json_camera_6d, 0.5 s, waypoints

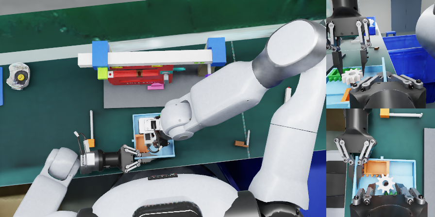R -32 88 1232, -25 19 95, -12 -98 16, 45. L -22 158 1232, 96 -2 27, 7 98 -17, 6. Camera 1273, 0 -17 -99
{"right": {"position": [-0.032, 0.088, 1.232], "rotation": [-0.960, 0.076, -0.270, -0.123, -0.979, 0.163], "gripper": 0.045}, "left": {"position": [-0.022, 0.158, 1.232], "rotation": [0.259, -0.179, -0.949, 0.069, 0.984, -0.166], "gripper": 0.006}}

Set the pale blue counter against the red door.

{"right": {"position": [-0.028, 0.085, 1.235], "rotation": [-0.960, 0.070, -0.271, -0.118, -0.979, 0.164], "gripper": 0.000}, "left": {"position": [-0.022, 0.159, 1.232], "rotation": [0.263, -0.172, -0.949, 0.057, 0.985, -0.163], "gripper": 0.000}}
